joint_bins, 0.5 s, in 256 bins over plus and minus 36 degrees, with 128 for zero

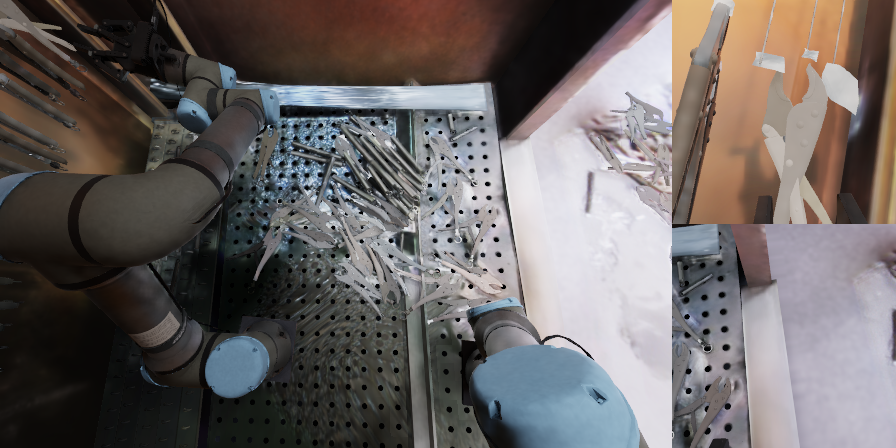R joints 24 -113 102 -90 -65 -64, 375 -548 549, 48 -1 -88, 0 -100 1, 87. L joints 92 -56 90 -111 19 -118, 663 729 502, 4 94 35, 96 -13 23, 38. Camera 171 93 985, 24 6 -97, 10 -99 -4

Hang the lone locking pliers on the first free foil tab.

128 128 128 128 128 128 253 116 121 147 87 119 165 110
